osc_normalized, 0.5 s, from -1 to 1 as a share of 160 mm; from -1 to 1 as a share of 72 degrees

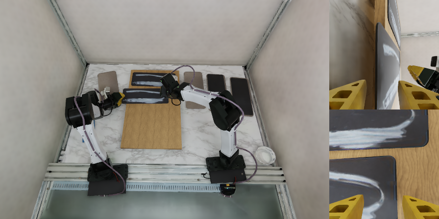R 424 -34 90, 59 14 -80, -7 -97 -23, 40. L 436 235 50, 51 -84 -19, -2 -23 97, 32. Camera -195 44 979, 49 -5 -87, -8 -100 1

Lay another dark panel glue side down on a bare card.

[0.076, -0.066, 0.029, 0.137, 0.036, 0.085, 0.31, 0.002, -0.001, 0.022, -0.002, 0.014, 0.000, 1.00]
